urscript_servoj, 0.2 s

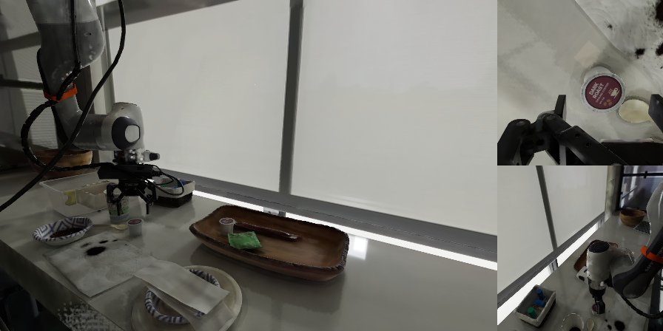R joints 22 18 2 -136 -3 155 -14, 458 217 73, 0 0 -100, -66 75 1, 82. Camera 1 -468 407, 85 49 -21, 50 -86 3
servoj([0.3910, 0.3177, 0.0406, -2.3709, -0.0596, 2.7046, -0.2429])
rq_move(18)

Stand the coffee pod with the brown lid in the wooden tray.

servoj([0.3931, 0.3211, 0.0387, -2.3687, -0.0597, 2.7046, -0.2438])
rq_move(16)
